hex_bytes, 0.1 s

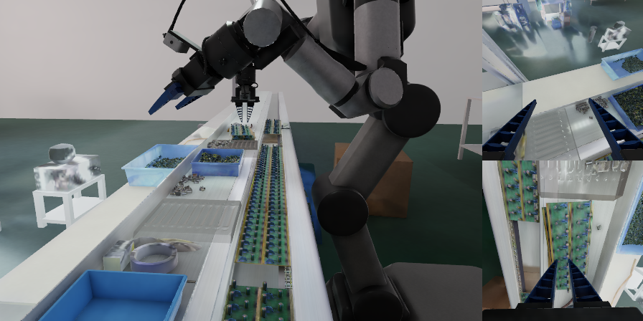R 16 217 1598, 0 100 0, -100 0 -2, 21. L -160 83 798, -75 59 29, 36 0 93, 101. Camera 311, 0 24 97, 100 0 0

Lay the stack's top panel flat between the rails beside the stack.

7E88197FF800800800CD4800800800800800800000
